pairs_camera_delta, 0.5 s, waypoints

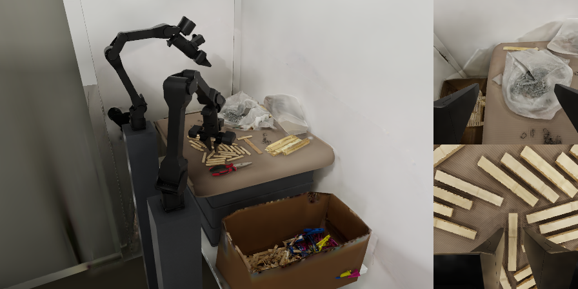R -15 19 1237, 6 79 61, 92 19 -34, 20. L -53 -394 1441, 70 42 57, 38 46 -80, 86. Camera 632, 1 -88 -48

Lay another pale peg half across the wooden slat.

R: position x=+0 y=+4 z=+2 rotation rx=-0.2 ry=-0.2 rz=-0.1 grip=+1 | L: position x=+0 y=+0 z=+0
